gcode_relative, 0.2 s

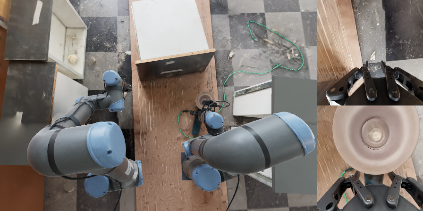R 310 -324 46, 16 -5 -99, -29 -96 0, 86. L 485 178 61, 0 0 -100, 10 99 0, 42. Camera 263 -23 1095, 11 -3 -99, -4 -100 2

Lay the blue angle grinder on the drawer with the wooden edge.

T1 G91 G1 X0.0 Y0.1 Z0.0 A0.0 B0.0 C0.0 S44.9
T2 G91 G1 X-0.6 Y-2.4 Z-20.4 A0.0 B-0.1 C-0.6 S41.7
